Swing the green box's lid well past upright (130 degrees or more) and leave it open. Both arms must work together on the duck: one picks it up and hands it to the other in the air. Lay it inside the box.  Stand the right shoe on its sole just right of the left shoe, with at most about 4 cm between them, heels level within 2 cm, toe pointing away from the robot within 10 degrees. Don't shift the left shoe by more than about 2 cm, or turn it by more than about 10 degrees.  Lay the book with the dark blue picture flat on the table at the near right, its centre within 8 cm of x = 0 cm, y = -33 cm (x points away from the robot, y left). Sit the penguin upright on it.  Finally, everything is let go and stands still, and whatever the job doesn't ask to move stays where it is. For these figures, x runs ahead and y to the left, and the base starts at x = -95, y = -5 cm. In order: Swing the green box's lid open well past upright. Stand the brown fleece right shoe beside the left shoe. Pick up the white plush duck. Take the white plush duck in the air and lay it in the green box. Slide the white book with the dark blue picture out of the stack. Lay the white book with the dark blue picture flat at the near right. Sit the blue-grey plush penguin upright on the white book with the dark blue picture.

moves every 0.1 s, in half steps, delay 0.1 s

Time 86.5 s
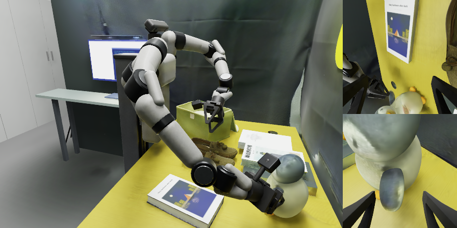C520 R578613381579548538544499410059e479535399 L538590454464567435533575558080e554518561

R524522519
R512514510
R503510509500500500460
R500508506500500500460
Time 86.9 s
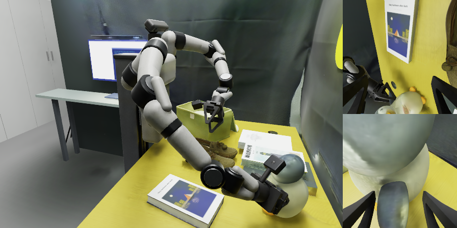C520 R582616384579548538544499410052e483538400 L538590454464567435533575558080e554518561

R498508507503500501460
R498508507503498501467
R498508507503498501469
R499506509501498502470
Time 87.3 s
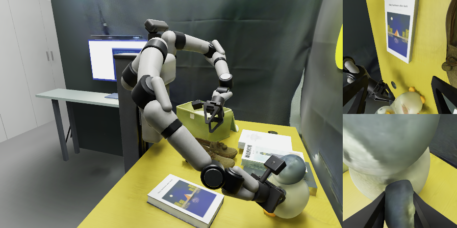C520 R583616384580547538543499410030e483538400 L538590454464567435533575558080e554518561

R499506509501498502471
R499504504
R499494503
R498486505
R488462502
R478444499
